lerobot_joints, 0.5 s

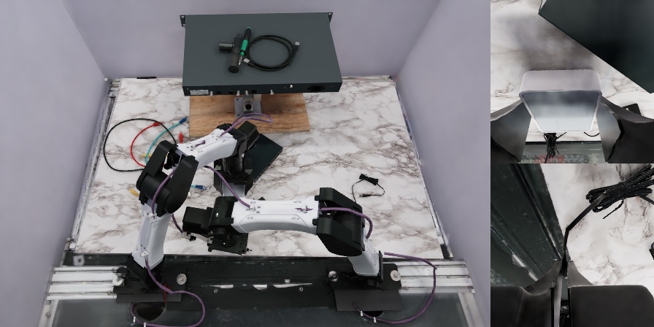R joints 78 118 92 -64 1 -1, 75 46 62, 0 0 -100, 98 -20 0, 7. L joints -37 121 87 -56 2 -38, 276 68 17, -3 0 -100, 2 -100 0, 70. Camera -156 40 965, 49 -1 -87, -2 -100 0
{"right_j1.pos": 78.1, "right_j2.pos": 118.4, "right_j3.pos": 92.3, "right_j4.pos": -63.5, "right_j5.pos": 1.3, "right_j6.pos": -0.5, "right_grip.pos": 8, "left_j1.pos": -37.1, "left_j2.pos": 121.1, "left_j3.pos": 86.8, "left_j4.pos": -55.9, "left_j5.pos": 1.9, "left_j6.pos": -38.2, "left_grip.pos": 77}

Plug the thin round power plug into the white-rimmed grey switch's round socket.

{"right_j1.pos": 76.1, "right_j2.pos": 115.4, "right_j3.pos": 88.6, "right_j4.pos": -63.1, "right_j5.pos": 1.6, "right_j6.pos": -51.7, "right_grip.pos": 0, "left_j1.pos": -37.1, "left_j2.pos": 121.2, "left_j3.pos": 86.5, "left_j4.pos": -54.9, "left_j5.pos": 1.4, "left_j6.pos": -38.5, "left_grip.pos": 65}
